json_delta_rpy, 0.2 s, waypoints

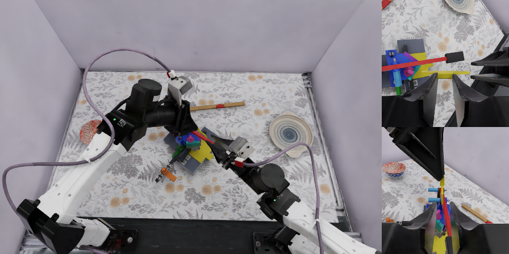R 271 -42 288, 67 73 13, 71 -69 18, 18. L 318 16 299, 38 -77 -51, -67 -61 42, 21. Camera -5 10 909, 46 2 -89, 2 -100 0

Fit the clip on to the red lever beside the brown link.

{"right": {"position": {"x": 7.2, "y": 8.2, "z": -25.5}, "rotation": {"roll": -4.5, "pitch": -0.1, "yaw": -3.8}}, "left": {"position": {"x": 30.5, "y": 11.6, "z": -14.2}, "rotation": {"roll": 5.3, "pitch": -1.7, "yaw": 2.8}, "grip": 0.00}}
